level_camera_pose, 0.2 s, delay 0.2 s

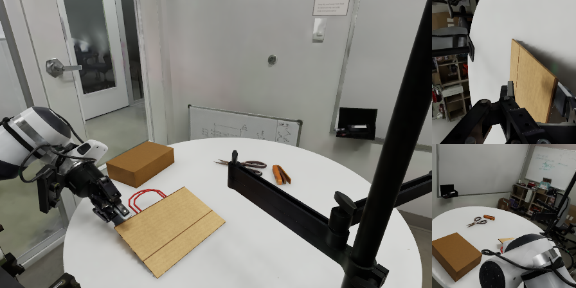R -210 414 474, 74 47 -48, -37 88 29, 47. Camera 473, 0 42 91, 100 0 0
R447603369574547452463588529047

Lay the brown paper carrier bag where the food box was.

R447587370562566458445575537087
